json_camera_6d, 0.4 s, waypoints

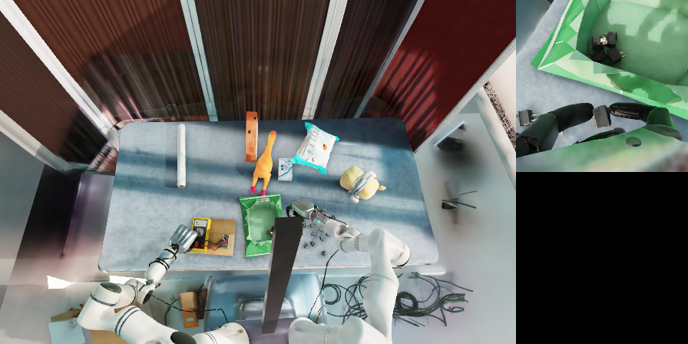R 143 206 1297, -45 67 59, -46 -74 49, 16, tips 5 98 109, -8 115 140, -16 79 91, -33 80 78, -49 78 65. L -262 297 1268, 29 44 85, 33 -88 35, 0, tips -14 100 105, 5 106 143, 11 79 90, 26 80 78, 42 87 67. Camera 1303, -1 -45 -89
{"right": {"position": [0.143, 0.206, 1.297], "rotation": [-0.768, 0.049, -0.639, -0.457, -0.740, 0.492], "gripper": 0.016, "thumb": [0.005, 0.098, 0.109], "index": [-0.008, 0.115, 0.140], "middle": [-0.016, 0.079, 0.091], "ring": [-0.033, 0.080, 0.078], "little": [-0.049, 0.078, 0.065]}, "left": {"position": [-0.262, 0.297, 1.268], "rotation": [-0.898, -0.185, 0.400, 0.335, -0.877, 0.346], "gripper": 0.000, "thumb": [-0.014, 0.100, 0.105], "index": [0.005, 0.106, 0.143], "middle": [0.011, 0.079, 0.090], "ring": [0.026, 0.080, 0.078], "little": [0.042, 0.087, 0.067]}}

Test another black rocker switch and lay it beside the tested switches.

{"right": {"position": [0.164, 0.219, 1.332], "rotation": [-0.791, 0.015, -0.611, -0.417, -0.745, 0.522], "gripper": 0.000, "thumb": [0.005, 0.098, 0.109], "index": [-0.008, 0.115, 0.140], "middle": [-0.016, 0.079, 0.091], "ring": [-0.033, 0.080, 0.078], "little": [-0.049, 0.078, 0.065]}, "left": {"position": [-0.263, 0.297, 1.268], "rotation": [-0.898, -0.187, 0.400, 0.336, -0.876, 0.346], "gripper": 0.000, "thumb": [-0.014, 0.100, 0.105], "index": [0.005, 0.105, 0.143], "middle": [0.011, 0.079, 0.090], "ring": [0.026, 0.080, 0.078], "little": [0.042, 0.087, 0.067]}}
